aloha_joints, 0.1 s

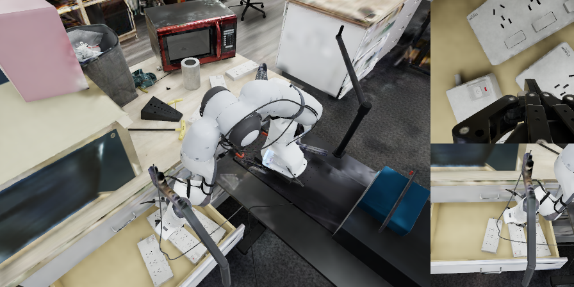R joints 84 59 -9 -105 -55 168 -11, 579 -158 -234, 11 -34 -93, -79 54 -29, 0. Camera 760 334 921, -47 -46 -76, -70 71 0
[1.465, 1.024, -0.158, -1.838, -0.963, 2.935, -0.195, 0.00]

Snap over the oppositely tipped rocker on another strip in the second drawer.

[1.438, 0.999, -0.127, -1.866, -0.936, 2.897, -0.204, 0.00]
